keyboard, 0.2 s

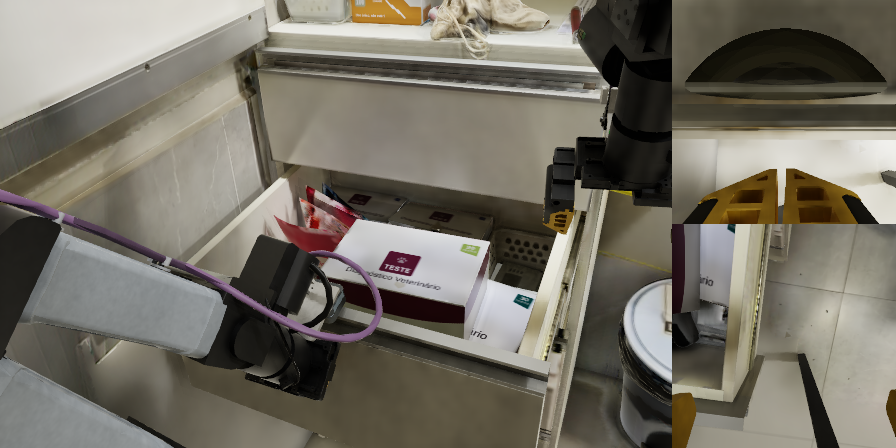R 255 343 488, 8 97 23, 95 -1 -30, 92. L -72 533 499, 25 81 53, 90 0 -43, 0. Camera 239, -5 54 84, 100 9 0

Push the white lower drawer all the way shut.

L> d4 r11 w9 i3 l1
